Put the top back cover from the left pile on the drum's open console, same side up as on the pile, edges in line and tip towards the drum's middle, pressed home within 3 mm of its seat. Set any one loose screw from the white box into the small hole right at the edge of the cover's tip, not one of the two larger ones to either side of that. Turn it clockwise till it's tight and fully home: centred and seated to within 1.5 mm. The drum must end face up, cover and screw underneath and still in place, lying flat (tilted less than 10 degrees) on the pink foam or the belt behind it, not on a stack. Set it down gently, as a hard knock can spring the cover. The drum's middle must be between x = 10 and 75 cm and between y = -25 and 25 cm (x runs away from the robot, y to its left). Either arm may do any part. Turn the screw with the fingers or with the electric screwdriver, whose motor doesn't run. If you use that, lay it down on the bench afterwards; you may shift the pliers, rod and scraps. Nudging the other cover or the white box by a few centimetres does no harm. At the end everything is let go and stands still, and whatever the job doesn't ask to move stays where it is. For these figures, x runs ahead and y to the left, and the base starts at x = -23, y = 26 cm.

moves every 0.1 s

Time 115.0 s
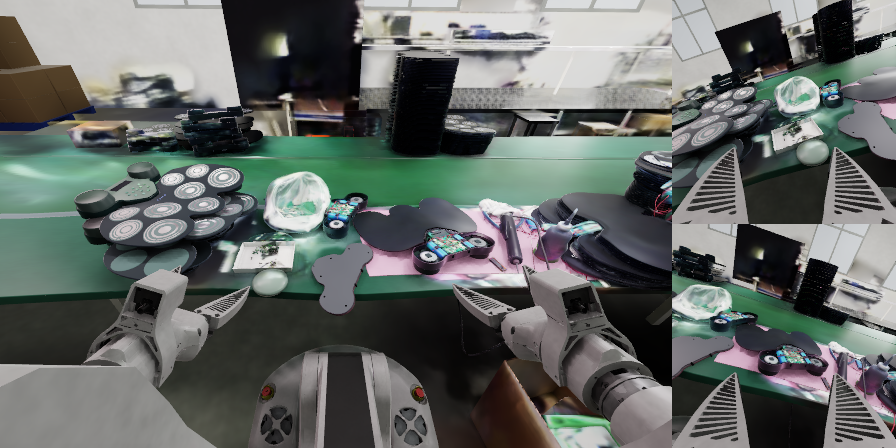C536 R570595341502537593596473509119e545559178 L443598340502537593595529486119e387534202 E500536

B504498500 E499499
B509496500
B514495500
B518493500
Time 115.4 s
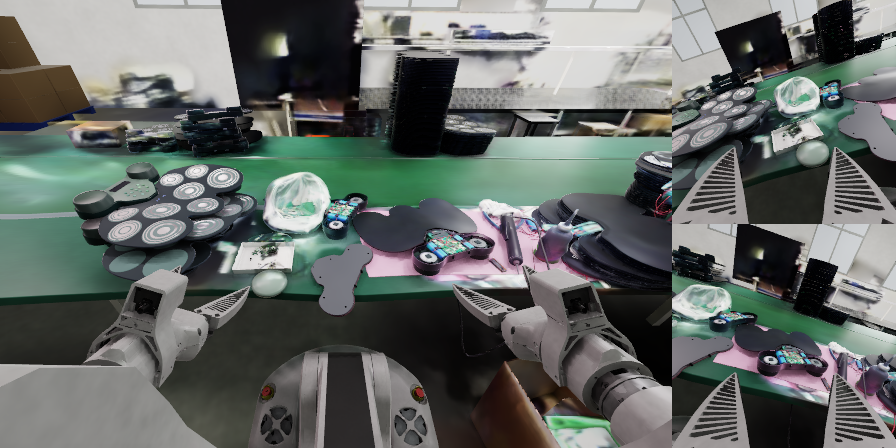C536 R570595342502537593596473509119e545559178 L444598340502537593595529486119e387534202 E500536

B520492500
B520492500
B520492500
B520492500
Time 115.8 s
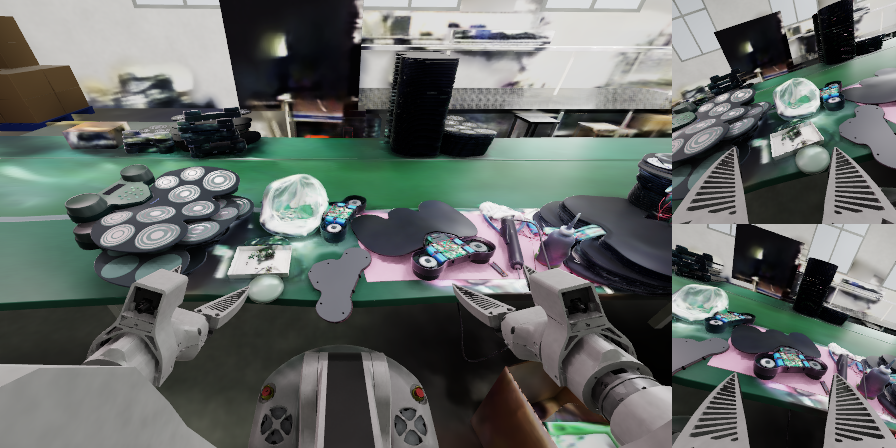C536 R571596343500537593596473510119e548560179 L444600340501537593595529488119e390535201 E500536

B520492500
B521492500
B521492500
B521492500
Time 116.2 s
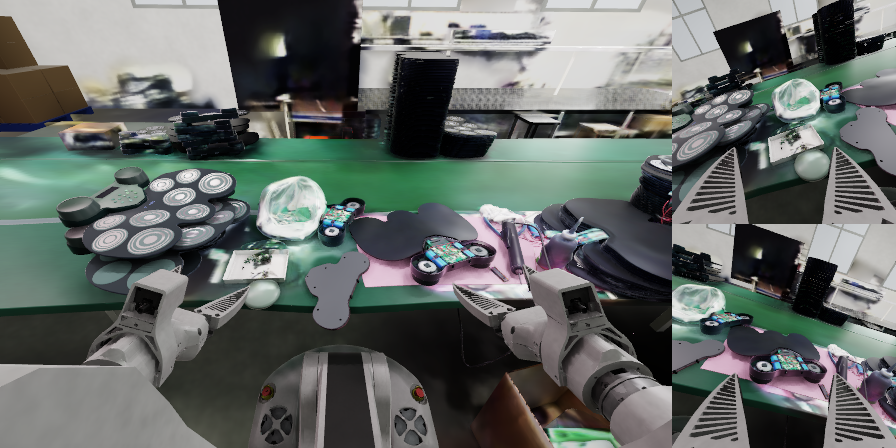C536 R569597341502537593596473509119e544561178 L442601340502537593595529486119e386536202 E500536

B521492500
B521492500
B520492500
B520491500
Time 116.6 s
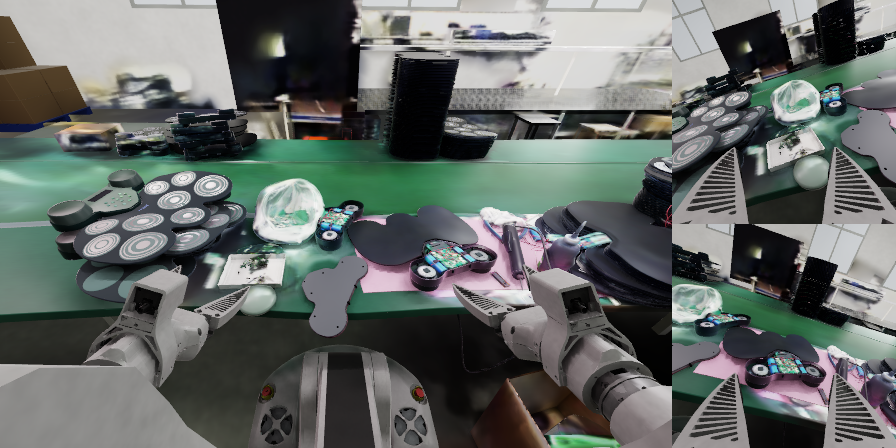C536 R572595340500537593596473510119e549559176 L445599337501537593595529488119e391534198 E500536

B520491500
B521491500
B521492500
B521492500
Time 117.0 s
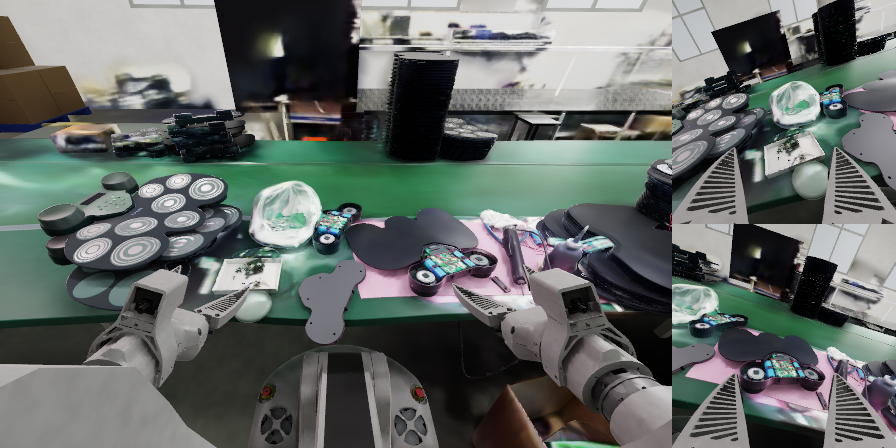C536 R571593342501537593596473510119e547557178 L444596339501537593595529487119e389532200 E500536

B521492500
B521492500
B521492500
B520492500
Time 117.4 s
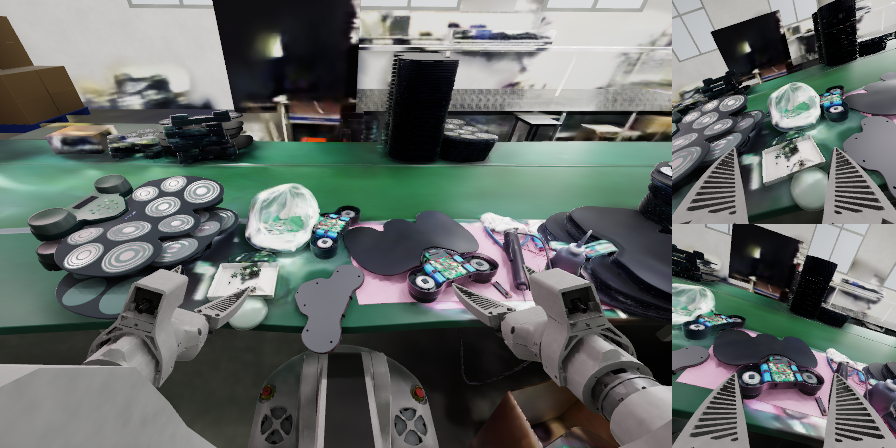C536 R568596339503537593596473508119e541560176 L441600339503537593595529485119e383535201 E500536

B520492500
B520492500
B520492500
B521491500
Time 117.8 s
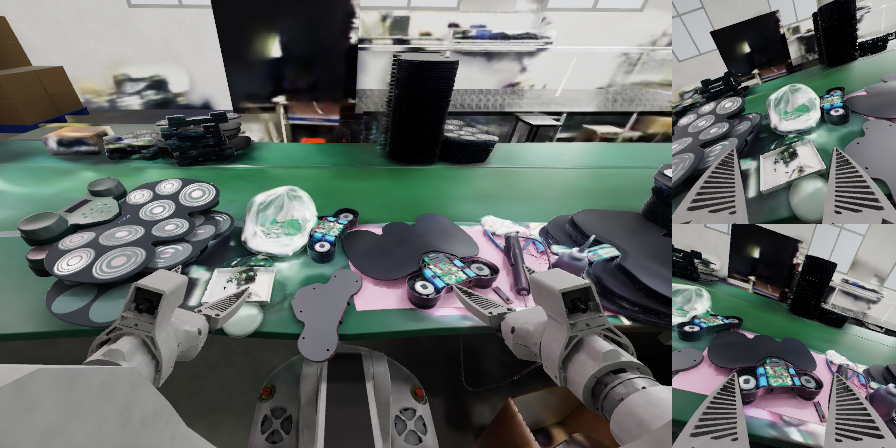C536 R574591343501537593596473509119e549555179 L447595340502537593595529487119e392530202 E500536

B521491500
B521491500
B521492500
B521492500
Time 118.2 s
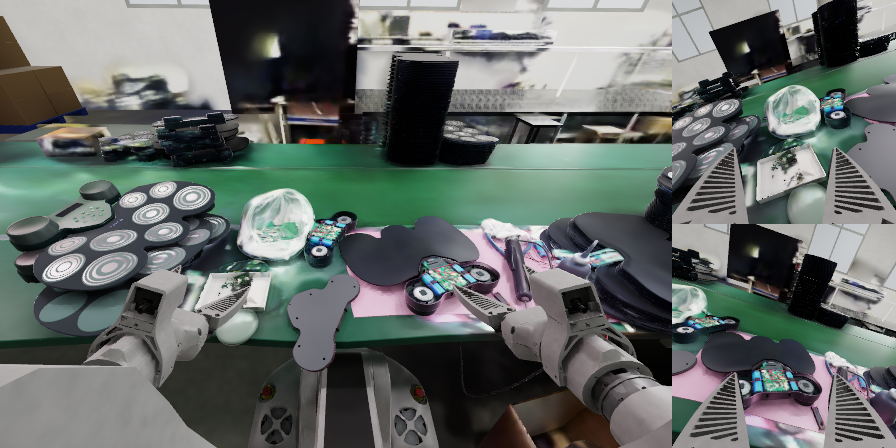C536 R572598342501537593596473510119e548562178 L445602339501537593595529487119e390537201 E500536

B521492500
B521492500
B520492500
B520492500
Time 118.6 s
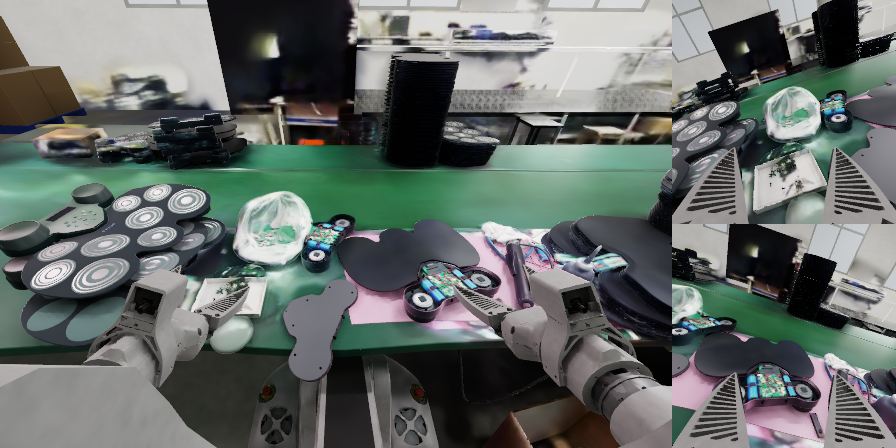C536 R570595340501537593596473510119e547560175 L443599336501537593595529487119e389534198 E500536

B520492500
B520492500
B521492500
B521491500
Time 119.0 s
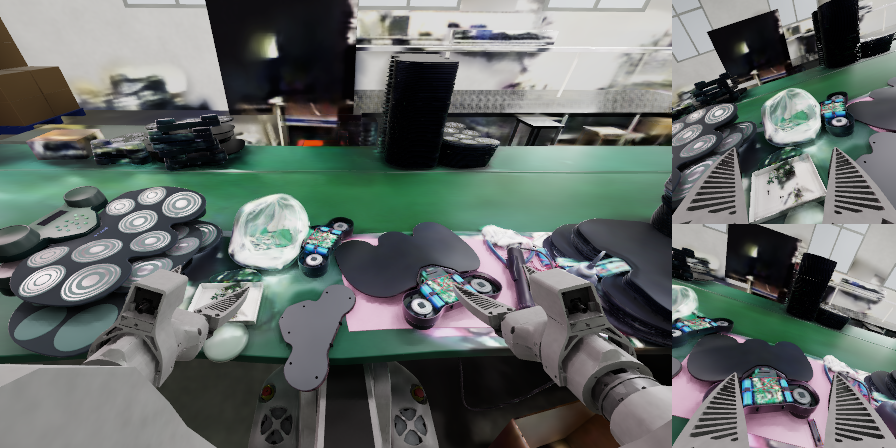C537 R569597343501537593596473509119e545561179 L442600341502537593595529487119e387535202 E500536

B521491500
B521491500
B521492500
B521492500
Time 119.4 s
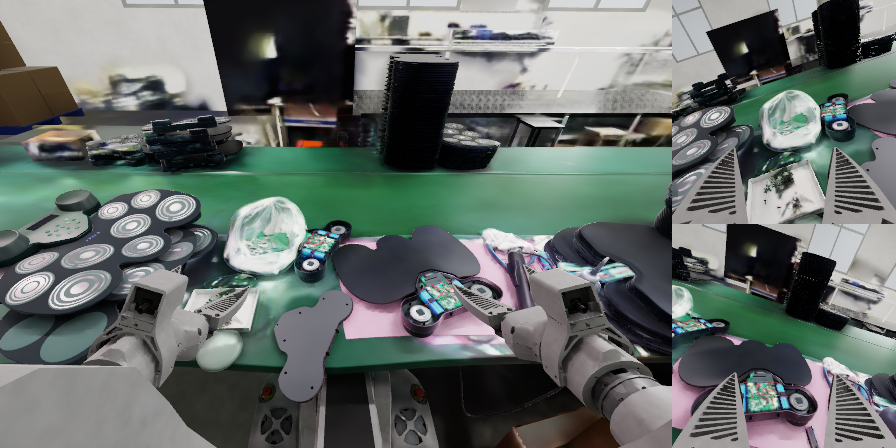C536 R572596344501537593596473510119e549560180 L446600341501537593595529487119e391535202 E500536

B521492500
B520492500
B520492500
B520492500
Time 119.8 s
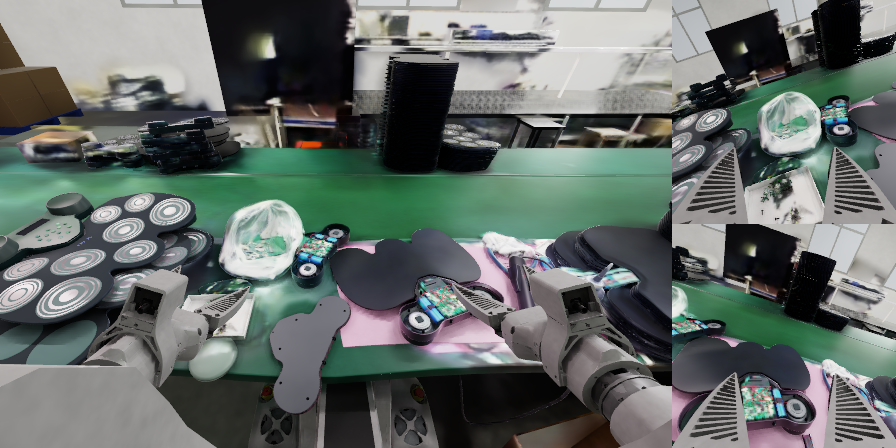C536 R571593343500537593596473510119e548557179 L444597340501537593595529488119e390532201 E500536

B520492500
B516493500
B512495500
B507497500
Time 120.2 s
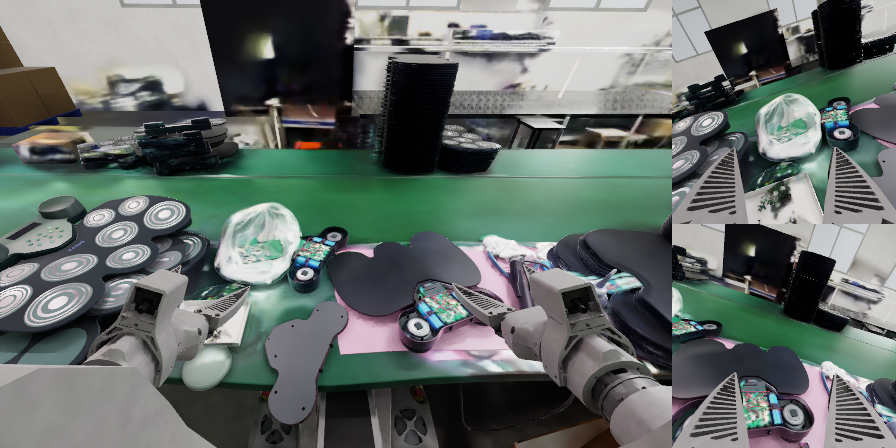C536 R571599342501537593596473510119e547563178 L444603340501537593595529487119e389538201 E500536

hold
hold
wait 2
R501501506495494498500 L509505499494504501500
R503503512490488496500 L517510498487509501500
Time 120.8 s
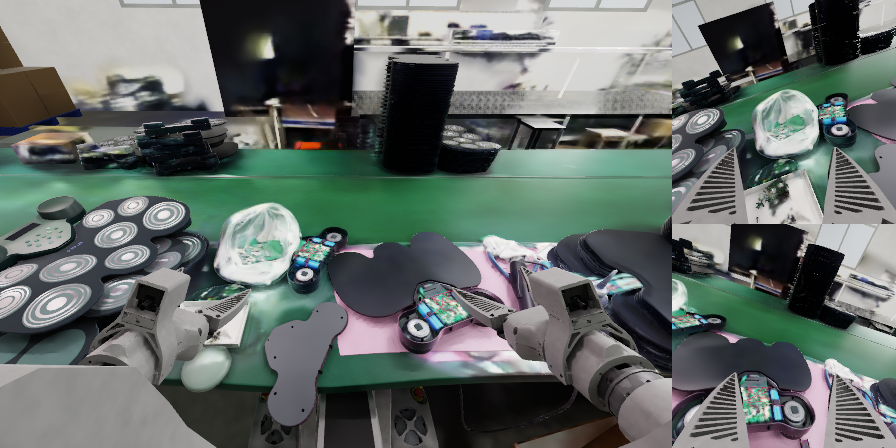C536 R572602343497543590595472517119e552569183 L446605339504543590594528482119e388538203 E500536

R504497519489486496500 L524510497485512502500
R502495521490486496500 L523510497485512502500e492518522
R501493523491486495500 L523509499485512502500e488521537
R502495522490485495500 L521506502486511503500
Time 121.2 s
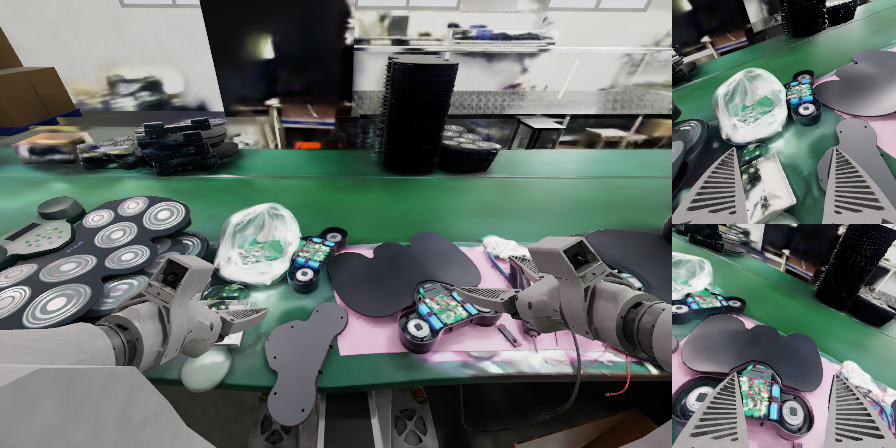C536 R572603348482558579587473540119e579591208 L456611336517564575590521461119e385540213 E500536

R504497521489485494500 L518505506487511504500
R506497521489485494500 L517504507487512504500
R507497521489486494500 L516504508488512504500
R508498521489486493500 L517506506487512504500
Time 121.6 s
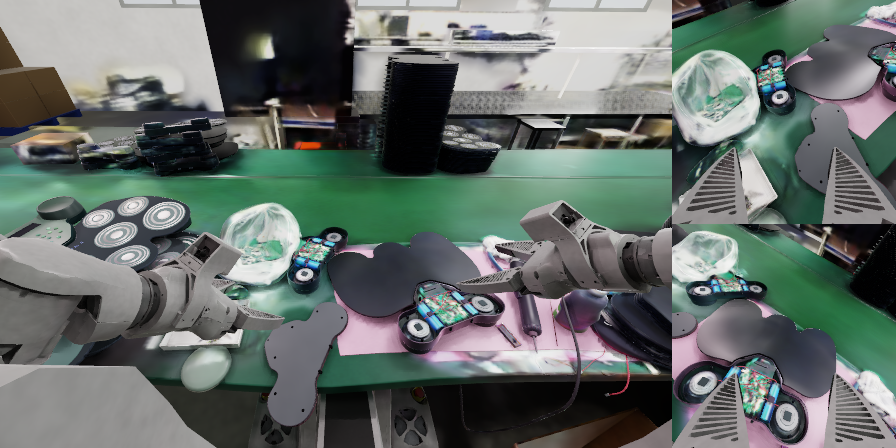C536 R573605354471572563575476562119e607587236 L464615335526579556581513443119e379534239 E500536

R508499520489486493500 L518508502486512503500
R507499519489485494500 L518508500486511503500
R508498519489485494500e539448544 L517509494486509503500
R509498519489486494500e536441542 L516500498487507504500e505522567
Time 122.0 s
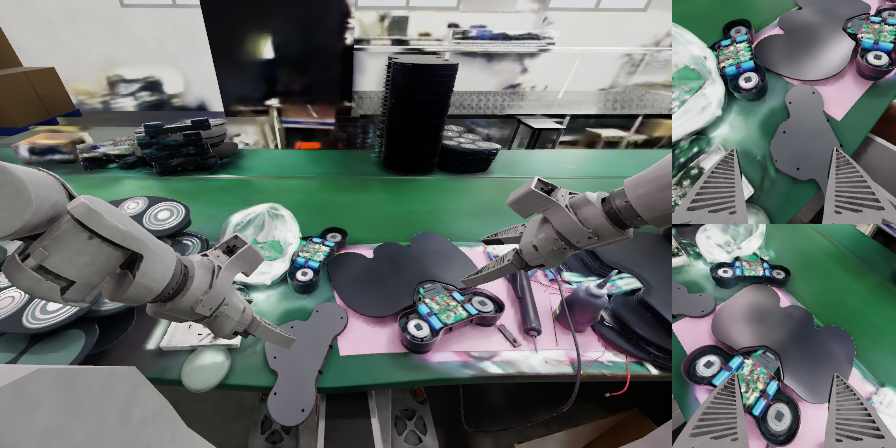C536 R573607358465584541559485580119e623572255 L469622329530588536574503433119e380524257 E500536

R513498520490486493500 L515496495487500507500e508530577
R513495520490486493500 L521495487485494509500e511497588
R512490519491486494500 L525494476484492509500e517458598
R511481519498493496500e508463526 L522489479487493511500e524434600
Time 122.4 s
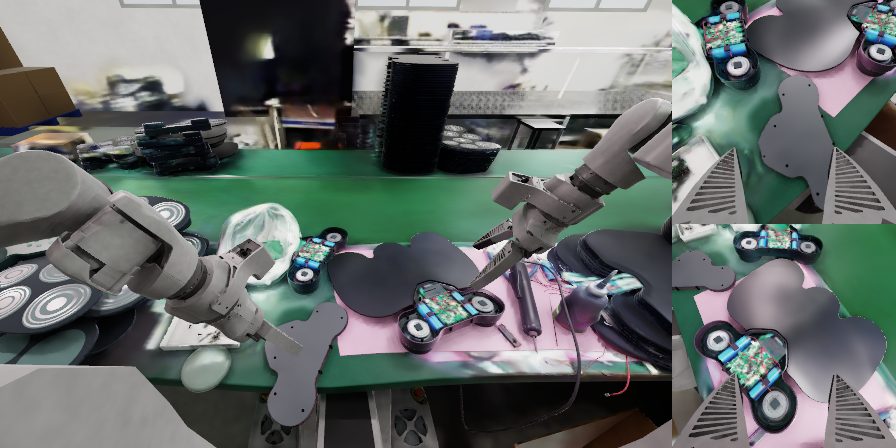C536 R576611361465592519541497591119e629554270 L474626327528592528577496437119e381529269 E500536

R509479521498493497500e504466527 L516490467484488515500e540402610
R509493512494488494500 L509492455482483519500e562375617
R509487518495483493500e500451535 L498496442479479525500e582359620
R509480520500487495500e501457525 L475500446481480529500e581354603
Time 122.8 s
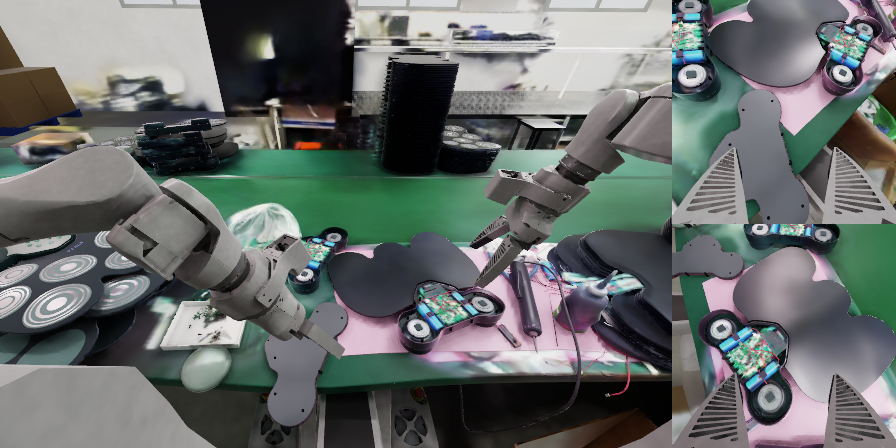C536 R577614361468595507531504595119e630544278 L495622321539590519576480438119e386527286 E500536

R510479517500486494500e500455522 L449509442480476537500e591351595
R509478516502490495500e500465515 L422516456484477541500e586352573
R505477516504494497500e500475509 L401521474490477542500e578358550
R500477516505497500500 L390521495496478541500e567370528
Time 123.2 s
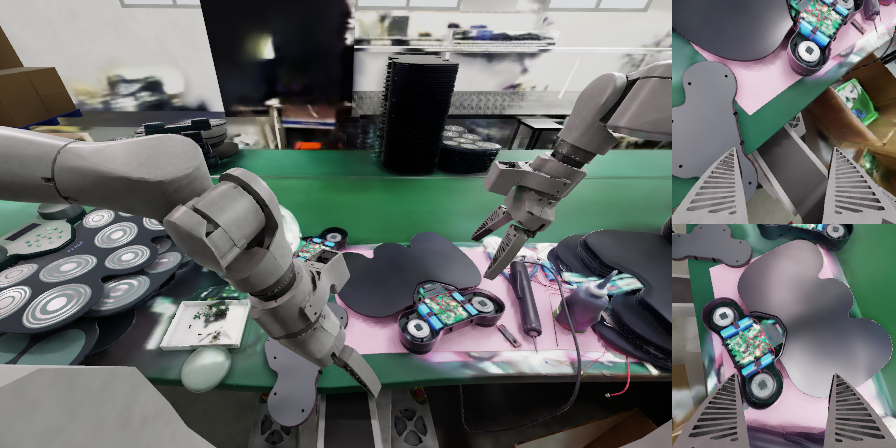C536 R581610364473596504521502598119e630534282 L502623304529596503580477445119e399510305 E500536

R498491506 L396515512502481535500e555389510
L419505524506485525500e543414498
R500502499499495498500 L459497517504489515500e538445501
R501502499498492496500 L496497500500492507500
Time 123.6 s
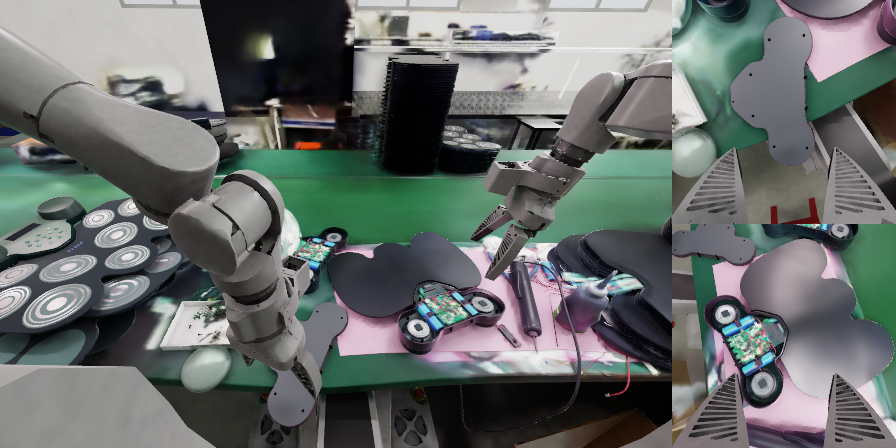C536 R581612363474597501517504598119e630532283 L480626306501600505592501460119e414484308 E500536

R504495505500487493500 L504501494498496502500
R506491508501483492500 L500502497e518485501
R506488508502482492500 Le520480498
R506488507502482492500 L501498505
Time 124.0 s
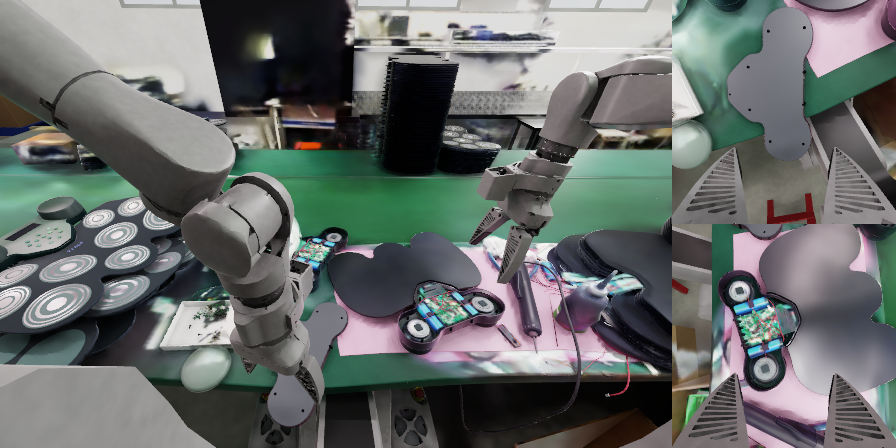C536 R584613361486599494496506600119e628523288 L480626304500600503593501462119e421479309 E500536

R506493503500483492500 L501499504
R505494503500485493500 Le513490499
R504495503500488494500 Le516487499
R502497501500493496500 L500499502
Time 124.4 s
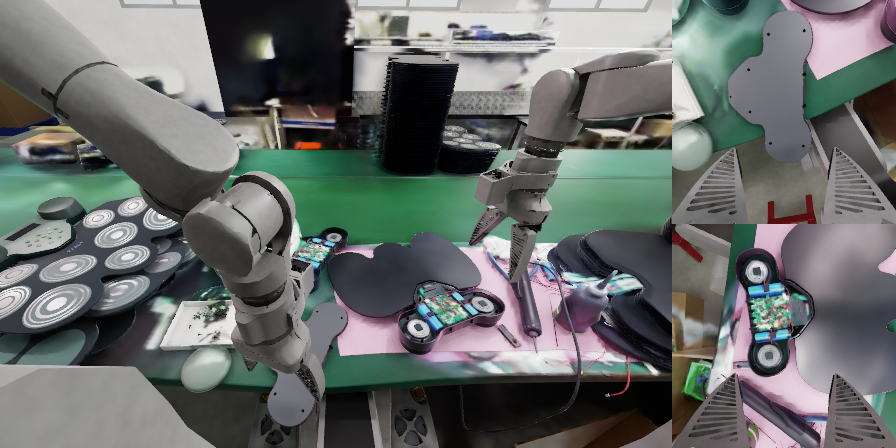C536 R587612360496599491479508597119e626515292 L481626305500600504593502462119e424477309 E500536

R502498501500494497500
R504500498500492496500e495484505
R504501498499491495500e494482506 Le512491499
R501496503500491496500 Le512491499
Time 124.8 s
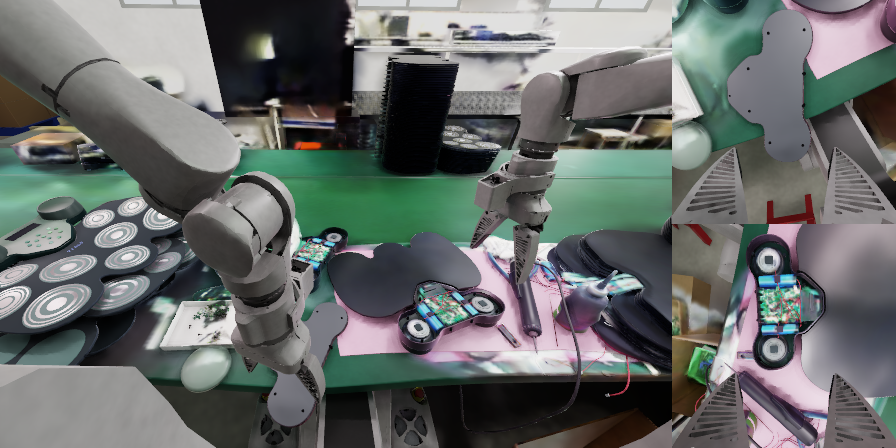C536 R589613359502599489470511595119e624511294 L481626304500600503593501462119e425475309 E500536

R500498502500494498500
hold
hold
hold
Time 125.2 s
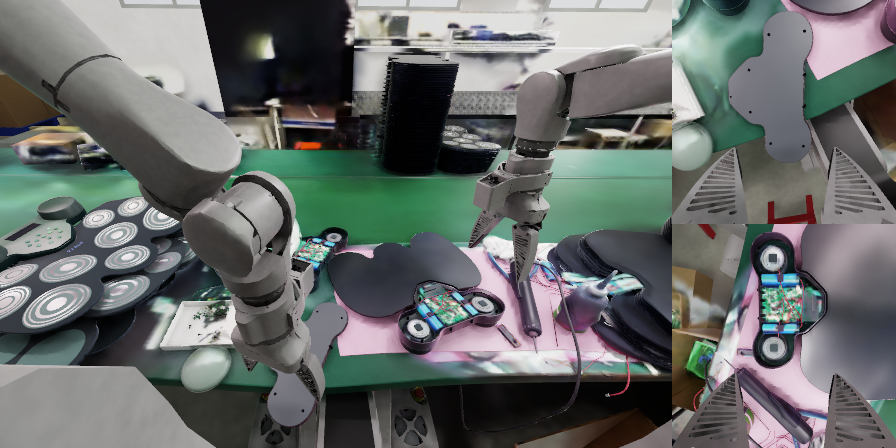C536 R589613359504599489467511594119e624510294 L481626304500600504593502462119e426474308 E500536

hold
hold
hold
hold
L500513500500500500492
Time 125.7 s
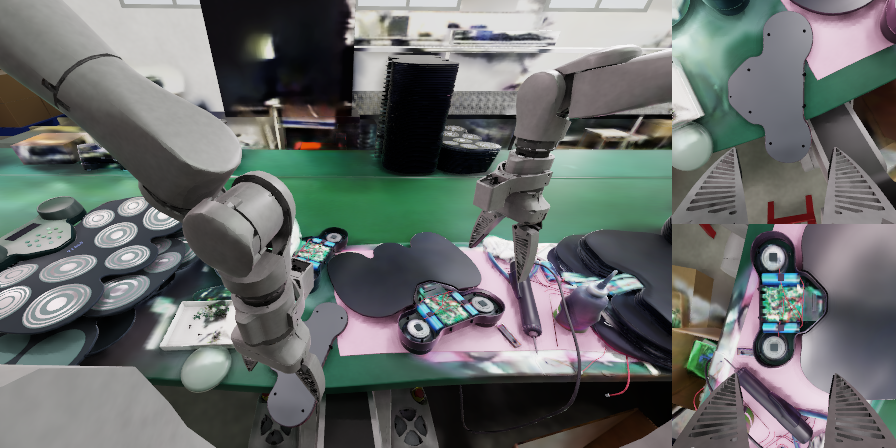C536 R589613359504599489466511593119e624510295 L481627305500600504593502463117e427475309 E500536

L500523500500500500492
L501523498
L501519497
L501516498
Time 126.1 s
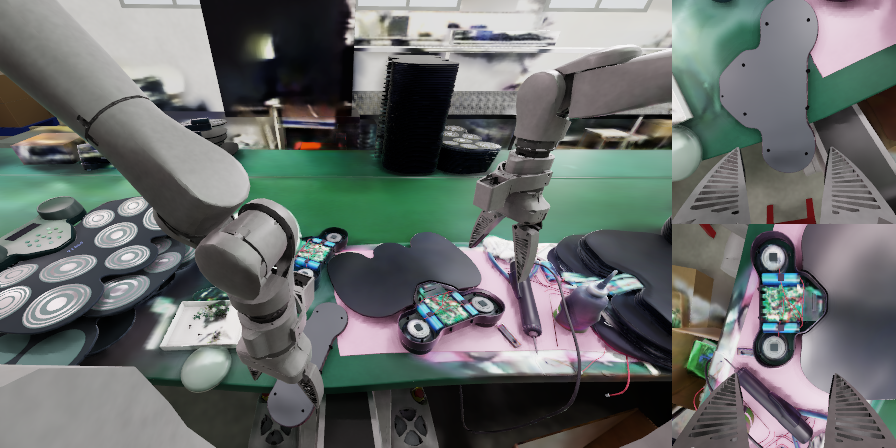C536 R589613359504599489466511593119e624510295 L481635305500600504593502463110e430480314 E500536

L501514498
L501512498
L501510498
L501506499
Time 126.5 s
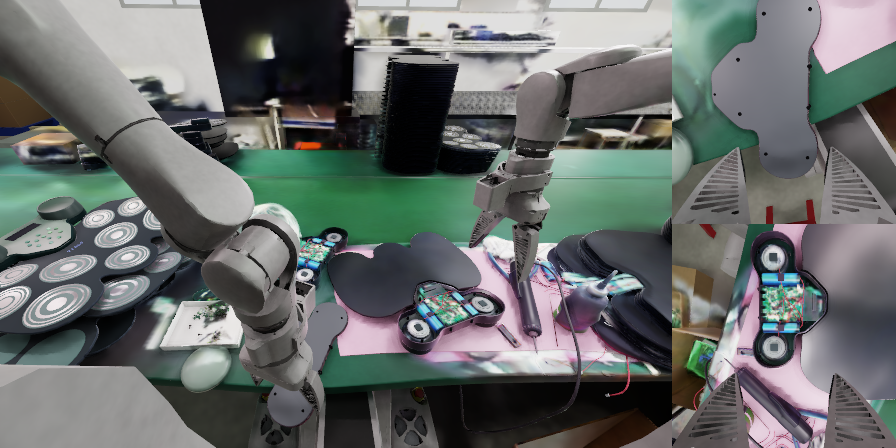C536 R589613359504599489466511593119e624510295 L481639304500600503593502463110e432484317 E500536

L500504500500501500490
L500505500501501500490
L501506499501500500495
L500506498
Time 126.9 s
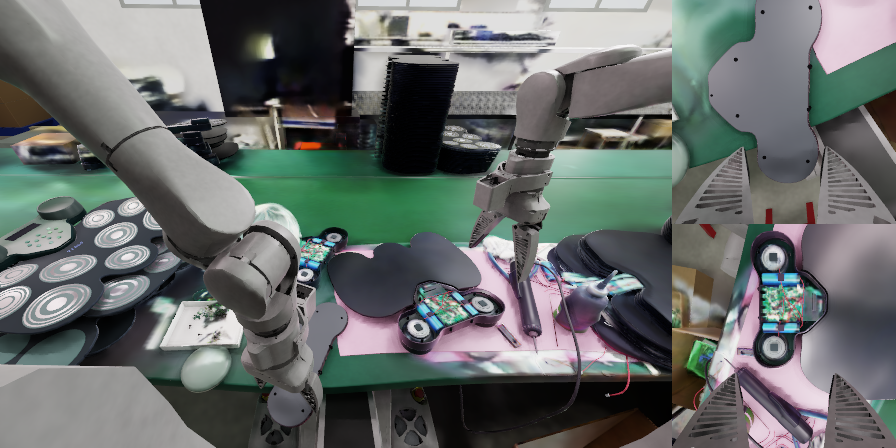C536 R589613359504599489466511593119e624510295 L481641305500600504593502463099e433485318 E500536

L499506498
L499504499
hold
hold
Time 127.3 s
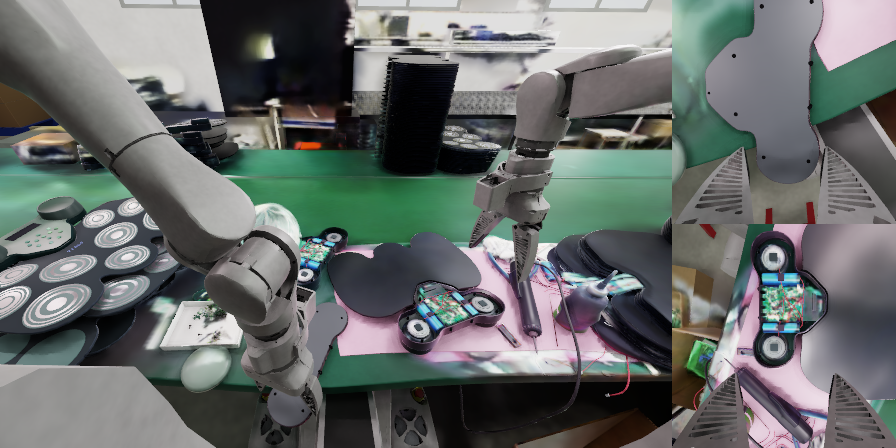C536 R589613359504599489466511593119e624510295 L481642304500600504593502463099e433487318 E500536

hold
hold
L500500500500500500489
L500500500500500500489
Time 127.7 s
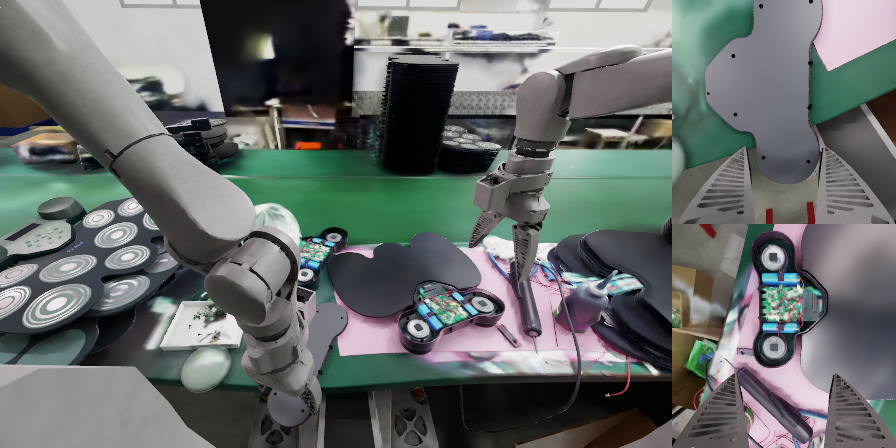C536 R589613359504599489466511593119e624510295 L481642304500600504593502463091e433487318 E500536

L500500500500500500494
hold
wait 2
L500500500500500500485
L500500500500500500485
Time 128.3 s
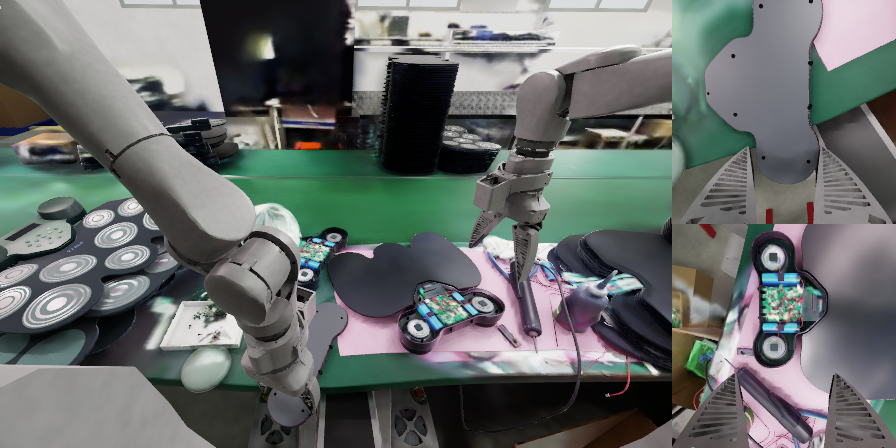C536 R589613359504599489466511593119e624510295 L481642304500600504593502463086e433487318 E500536

L500500500500500500487
L500500500500500500487
L500500500500500500487
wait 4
L500490500
L500481500
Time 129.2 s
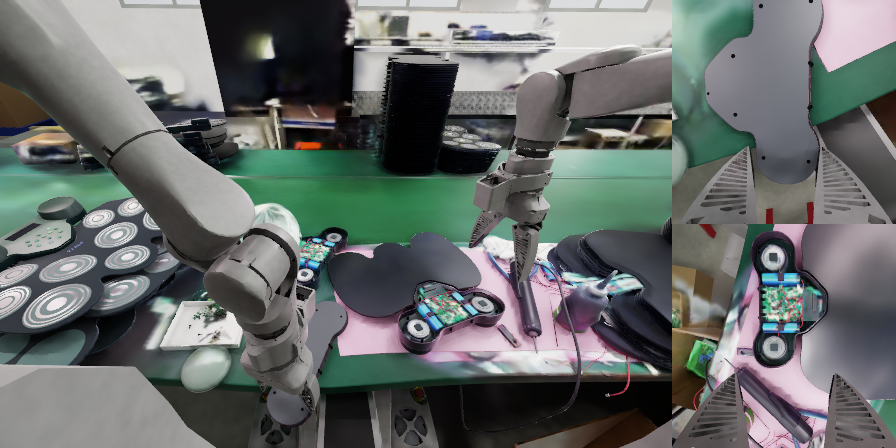C536 R589613359504599489466511593119e624510295 L481640304500600504593502463086e432485317 E500536

L501464499
L500451500
L511456507500505499490
L521466513500509499490
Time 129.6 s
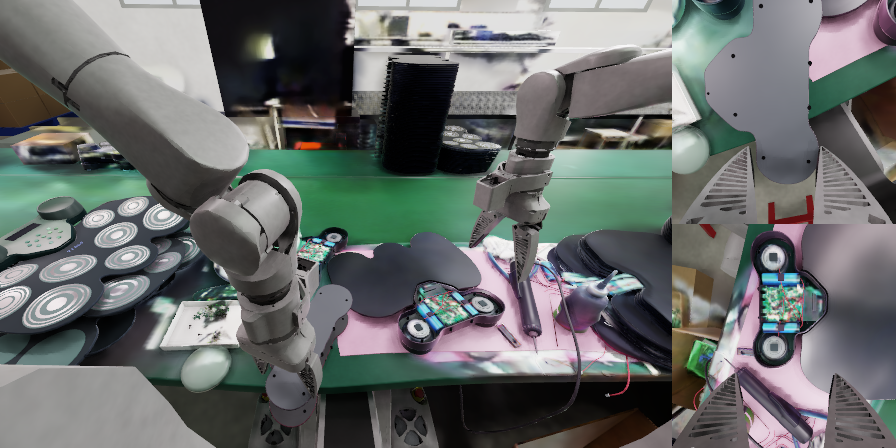C536 R589613359504599489466511593119e624510295 L484624306500600504591501459086e429474309 E500536

L527483516499512499490
L531495515498513499490
L531501513497513499490
L531501512497513499490
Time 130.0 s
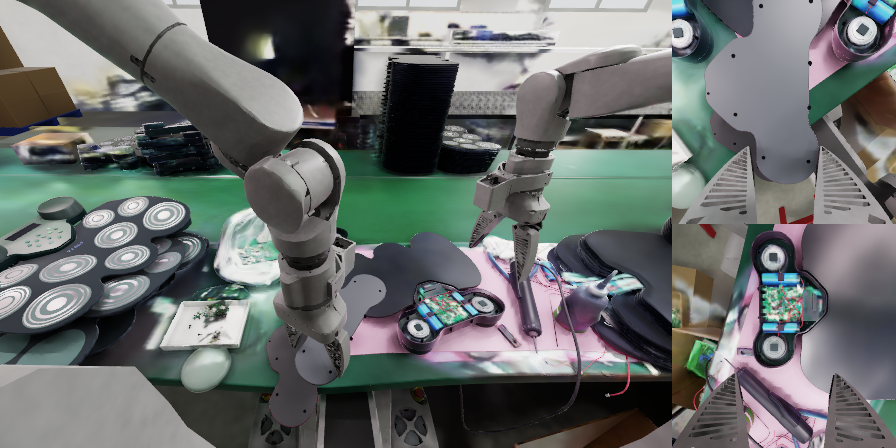C536 R589613359504599489466511593119e624510295 L496621313502600502583499444086e437473311 E500536

L532501513497514500490
L532501512498514500490
L532502512498514499490e524515513
L532501512497514499490e522518513
